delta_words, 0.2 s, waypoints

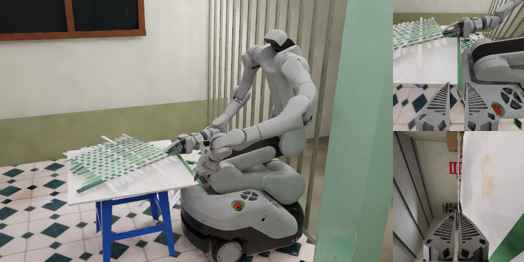R -156 771 1788, -73 6 -68, 5 100 4, 3. L 19 791 1539, -22 74 63, 94 0 34, 45. Camera 835, 0 34 94, 100 0 0

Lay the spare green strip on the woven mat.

R right 4 down 10 near 2 tipaway 1 tipright 1 close 3 L open 1
